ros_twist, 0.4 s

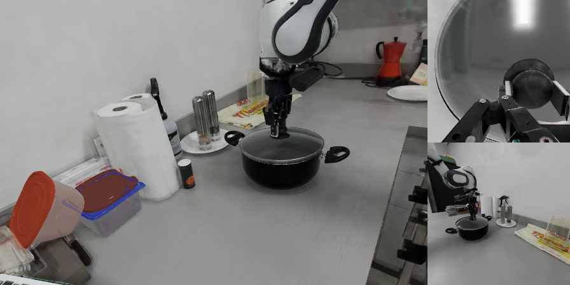R 562 -18 152, 0 0 -100, 3 100 0, 47. Camera 260 604 478, 60 -66 -45, -77 -62 -13

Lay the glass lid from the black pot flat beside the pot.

twist: {linear: {x: -0.001, y: 0.000, z: 0.000}, angular: {x: 0.00, y: 0.00, z: 0.00}}
gripper: {position: 0.006}
